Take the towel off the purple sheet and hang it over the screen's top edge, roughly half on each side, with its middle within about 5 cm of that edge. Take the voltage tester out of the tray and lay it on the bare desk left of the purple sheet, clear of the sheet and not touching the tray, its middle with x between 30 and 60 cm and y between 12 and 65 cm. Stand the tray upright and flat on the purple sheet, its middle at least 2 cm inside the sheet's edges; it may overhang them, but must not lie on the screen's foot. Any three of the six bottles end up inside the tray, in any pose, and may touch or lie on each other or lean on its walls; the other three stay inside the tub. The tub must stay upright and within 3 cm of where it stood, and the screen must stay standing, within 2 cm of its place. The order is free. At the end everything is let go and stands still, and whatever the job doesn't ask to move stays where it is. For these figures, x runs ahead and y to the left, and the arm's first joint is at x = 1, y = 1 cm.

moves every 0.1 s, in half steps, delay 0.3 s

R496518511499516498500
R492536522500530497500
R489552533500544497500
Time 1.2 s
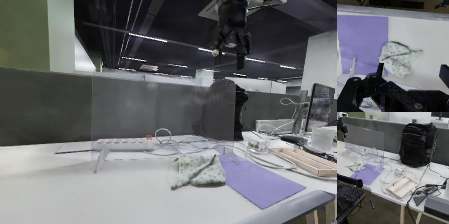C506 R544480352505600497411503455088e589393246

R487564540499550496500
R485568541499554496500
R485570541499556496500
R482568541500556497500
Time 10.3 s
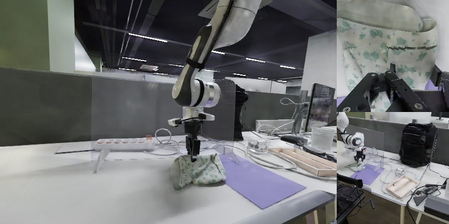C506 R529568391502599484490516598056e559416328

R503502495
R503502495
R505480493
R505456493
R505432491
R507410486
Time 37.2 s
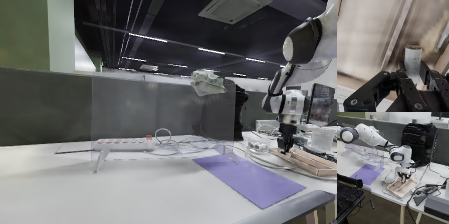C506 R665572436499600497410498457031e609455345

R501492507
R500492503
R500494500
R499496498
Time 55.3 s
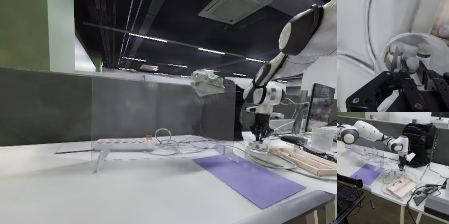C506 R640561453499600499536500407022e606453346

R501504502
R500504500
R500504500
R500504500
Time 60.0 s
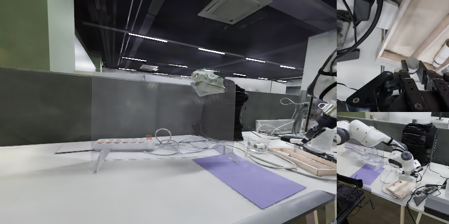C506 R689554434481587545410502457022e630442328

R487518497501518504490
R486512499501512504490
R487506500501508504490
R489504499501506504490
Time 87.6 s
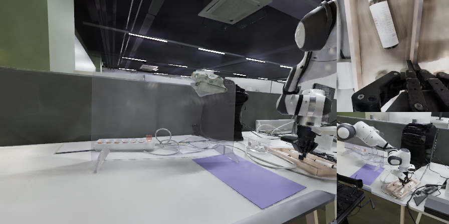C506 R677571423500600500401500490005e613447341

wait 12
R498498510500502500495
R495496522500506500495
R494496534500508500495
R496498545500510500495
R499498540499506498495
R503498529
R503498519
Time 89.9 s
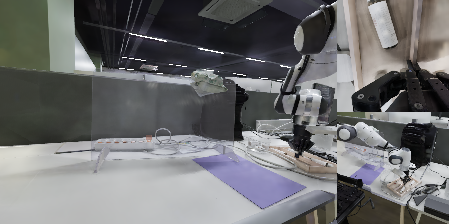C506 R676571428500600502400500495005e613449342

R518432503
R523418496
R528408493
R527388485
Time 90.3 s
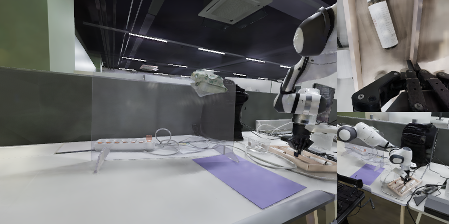C506 R677569429499600501400499495005e614450342

R519374479
R491386461497496500495
R462402443497494500495
R453430435496492501495
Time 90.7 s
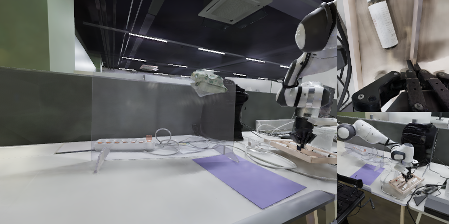C506 R680559430500600501400500496005e614446341

R435454422496490501495
R425468417497488500495
R420476411500486497495
R434476425500486497495
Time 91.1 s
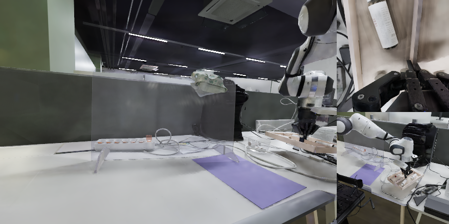C506 R678548427499600500400499495005e611436338

R432474422500486497495
R431472417503486497495
R424472412503486497495
R438472426503488497495
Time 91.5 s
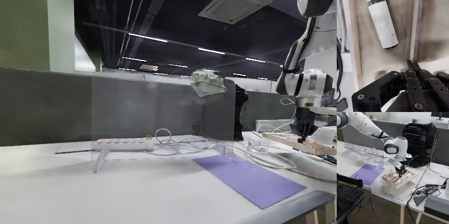C506 R668549419499600499400499492005e606427335

R434470425503488497495
R431470424503486497495
R424472418503484497495
R437472430503486497495
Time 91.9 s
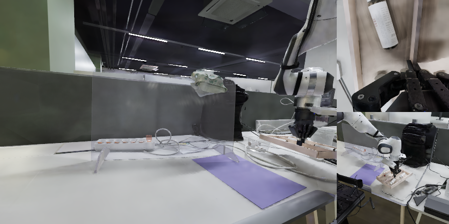C506 R660549410499600498401499488005e602419330

R432472432504486499495
R428472433506486498495
R418472430506486498495
R433472442506488498495
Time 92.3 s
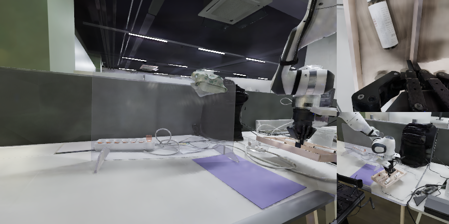C506 R651549403499600498401499484005e598413326

R427472444504488499495
R422472448504490499495
R414474447506490498495
R430474457506494498495
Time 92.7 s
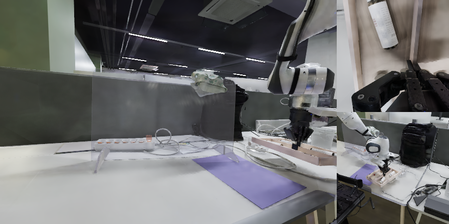C506 R641549396499600498402498480005e594408321

R424474459505494496495
R420474463505494496495
R410474464506494498495
R427476469506496498495
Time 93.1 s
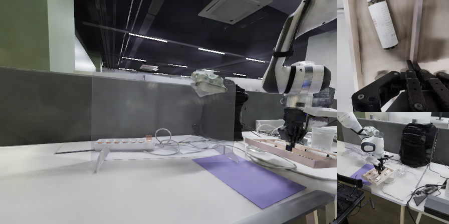C506 R630549391499600498403498477005e590404317

R426476468506496498495
R423476468506496498495
R413476468506494498495
R430476472506496498495
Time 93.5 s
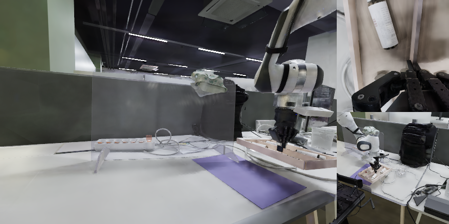C506 R618549388499600497403498475005e586401314

R427476472506496498495
R423476470506496498495
R413478468507494499495
R430476472507494499495
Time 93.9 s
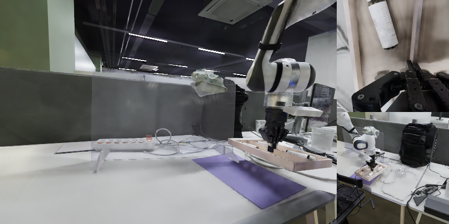C506 R607549385499600497404499473005e583399311

R427476472507494499495
R427476472506496498495
R417478470506496498495
R434478474506496501495
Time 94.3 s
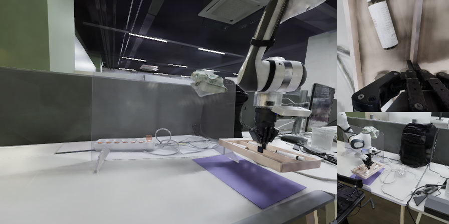C506 R595550383499600497404499471005e580398309

R428480474506496501495
R428480474506496501495
R416480471507496499495
R433478476507496499495
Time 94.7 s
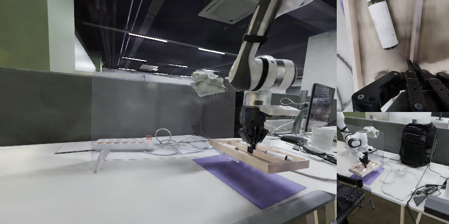C506 R583550381500600497405499469005e577397307

R433492476507494499495
R434504477507494499495
R446508480506496501495
R462534485504496499495
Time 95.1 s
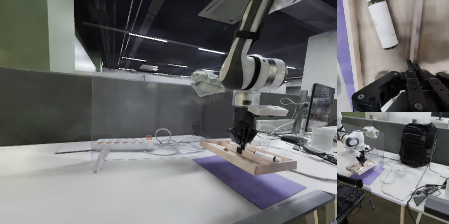C506 R572550378500600497405499468005e574397306

R479554494
R493552498
R498556501
R498550507
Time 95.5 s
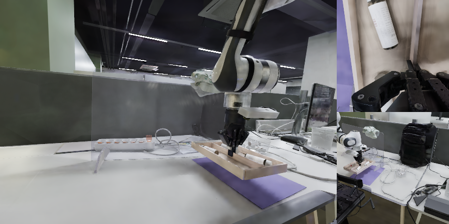C506 R563553376500600498406499466005e571397307

R497544513
R499530514
R500524513
R500520513505502503495
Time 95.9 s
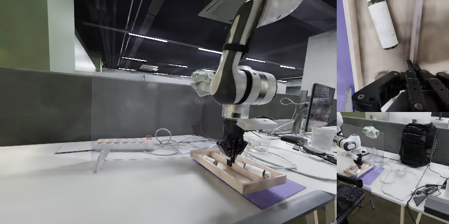C506 R563562375501600498406500465005e569402314

R501516510505502503495
R501508510
R502508509
R502506509
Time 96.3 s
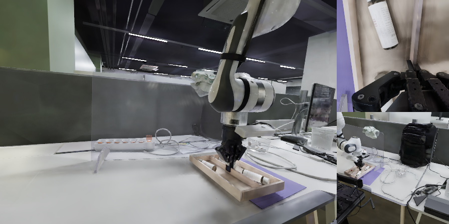C506 R562567375501600498406500465005e568405319

R502508509
R502510509
R504508507
R504506507
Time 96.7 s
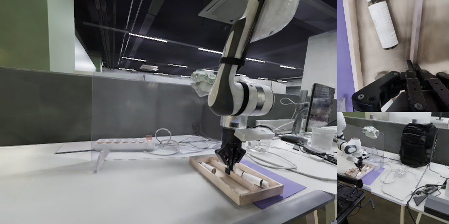C506 R562569375501600498406500466005e568407321

R502502506
R502498506
R502498506503500500519
R502498506503500500519
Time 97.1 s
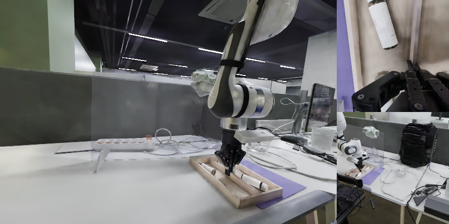C506 R562571375501600499406500466005e568408322

R502498506503500500518
R503500503501498502509
hold
hold
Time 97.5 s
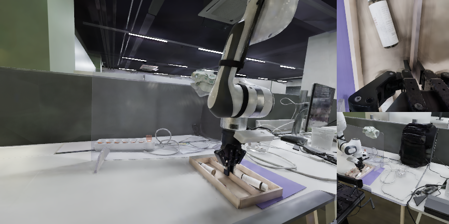C506 R562571376500600499406500467019e568408322

hold
hold
hold
hold
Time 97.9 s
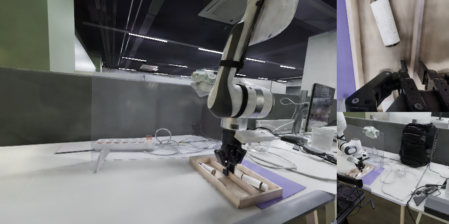C506 R563571376500600500406500466024e568408323

hold
hold
hold
hold
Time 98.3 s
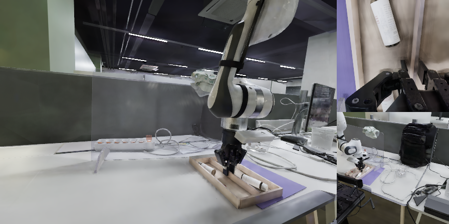C506 R563571376500600500406500466024e569408322

hold
R500476497
R500452497
R488438486496500508500
R478428474493500516500
R470436458489500525496
R472450451486500527500
R475464451488498526500
R478474455490498522500
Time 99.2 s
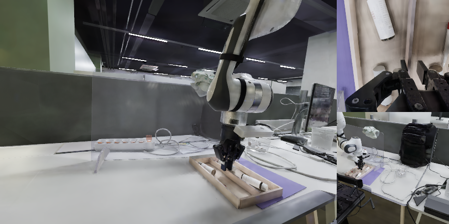C506 R560566377495600499406495466024e571405319

R481480461491498518500
R482482466492498515500
R483482467492498512500
R484480469492498512500
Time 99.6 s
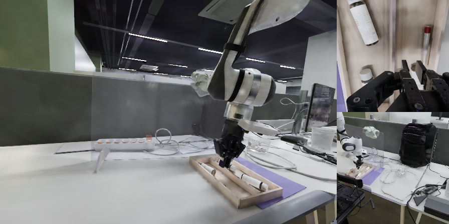C506 R556562372482598495408481467020e577402316

R486480470492498512500
R487480472493500511500
R492482478494500508500
R496484480495500504500
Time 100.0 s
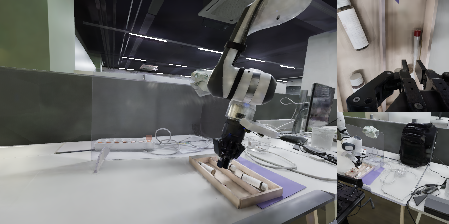C506 R553561370475596492409474467020e580402315

R499484483
R500484484
R500484484
R500484484
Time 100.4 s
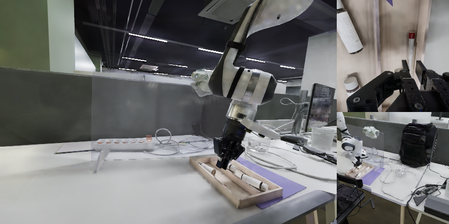C506 R551561368471595491410470468020e581401315

R503486487
R502490490
R502494493
hold
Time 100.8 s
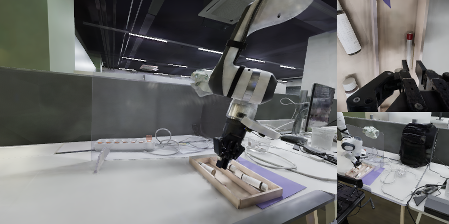C506 R551560367471595490411469468020e580401314

hold
R498504501
R498504504
R498504504
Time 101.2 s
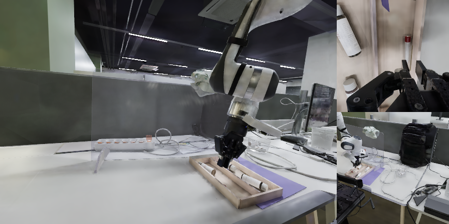C506 R552558366471595489411469467020e580400312

R498504504
R498504504
R498504504
R498504504
R498504504
R498504504
R498504504
R498502504
R498502504
R498502504
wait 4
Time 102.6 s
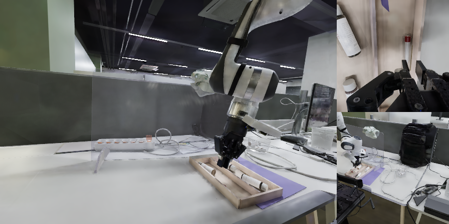C506 R551559366471595489411469468020e580400313

hold
R499516496
R497530490
R497542487
R496548485
R497536490
R496522495
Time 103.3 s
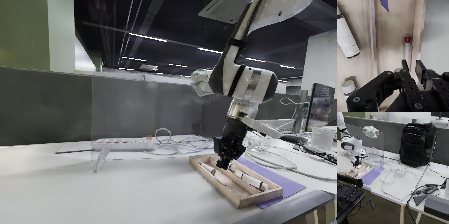C506 R551560366471595489410469468020e580401314

R496508501
R495500504
R494506502
R494516499
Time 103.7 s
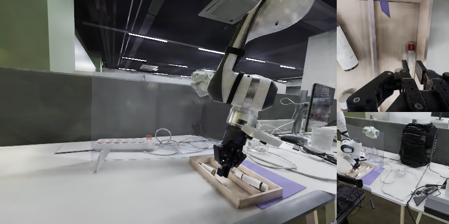C506 R551566364472595488410469469020e581404318

R496516498
R496520495
R495520497
R496520498
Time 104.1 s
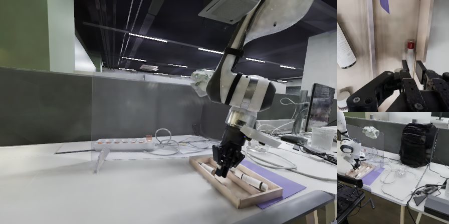C506 R550566364471595489410469468020e581404319

R493520498
R493520498
R493520498
R494516499
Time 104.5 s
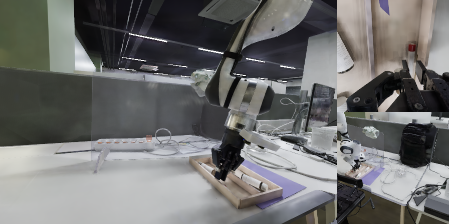C506 R549569364471595489410469468020e582406322

R497510500
R497508500
R497508500
R497508500500500500480
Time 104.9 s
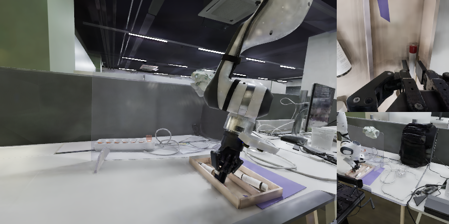C506 R549571364471595489410469468020e582408324

R497508500500500500480
R497508500500500500484
R504508499500502500493
R506506501500502500493
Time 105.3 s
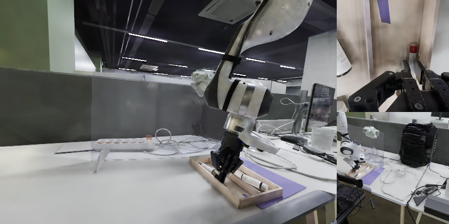C506 R548571364471595489410469468012e582408324

R506506501500502500493
R506506501
R506506501
R506506501
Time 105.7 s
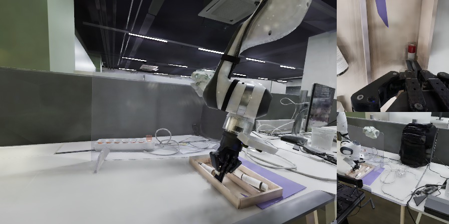C506 R548571364471595490410469468007e582408323

R506506501
R504506499
R504506499
R504506499
R506506501
R504506499
R504506499
R504506499
R504506499
R510486502
R515466503
R513444503
R513422500
R486406486
R460396471
R436414457498502491493
R421436449500502484493
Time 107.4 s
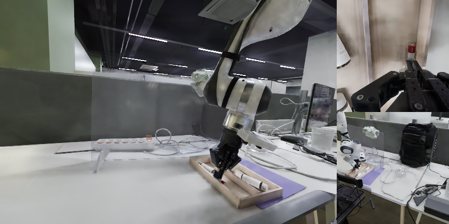C506 R548567366470595491411469467007e581406321

R418458446503502479493
R421474449504502476493
R427484454507502474493
R434490461507502474493
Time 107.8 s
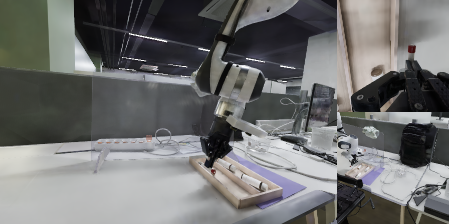C506 R536558364472595491410470468007e575400313

R435492466508502475493
R433492470508504475493
R430492475509504477493
R425500479509504477493
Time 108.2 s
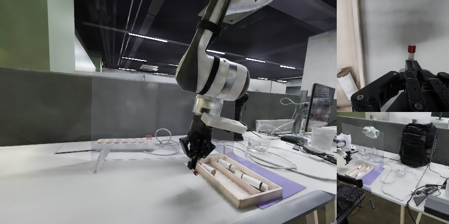C506 R522558358482598493408480466007e565400309

R428510482509504477493
R444516487506504479493
R465532493503504485493
R486540499501504489493
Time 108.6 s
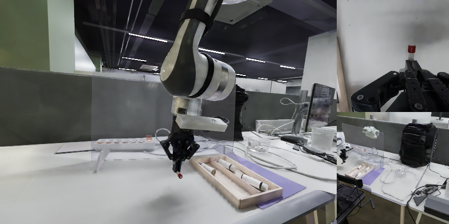C506 R509558354492600498406492466007e555401306

R499542506499504490493
R506530508499504493493
R506526508501504494493
R506520508
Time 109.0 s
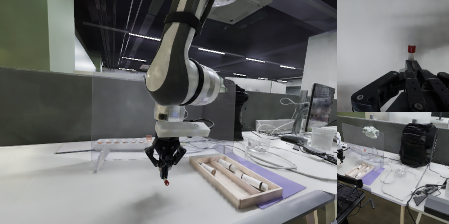C506 R501563351497600500406497466007e547404306

R507516505
R507512505
R507510505
R507510505
